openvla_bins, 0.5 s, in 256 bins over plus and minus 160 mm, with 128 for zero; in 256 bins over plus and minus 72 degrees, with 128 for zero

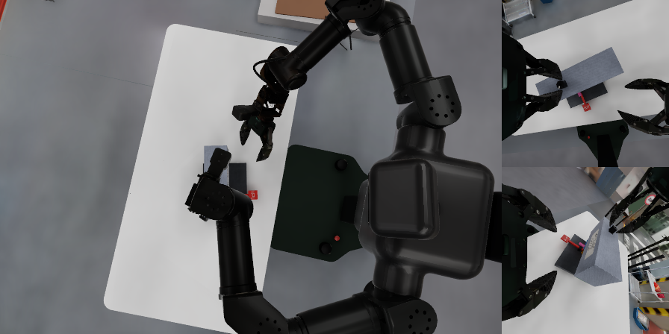R -8 -38 1083, -32 76 56, -53 -63 56, 94. L -120 95 974, 0 12 99, 92 38 -4, 29. Camera 1193, 1 -11 -99

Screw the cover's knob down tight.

128 128 128 128 128 128 251 127 128 128 128 124 96 81
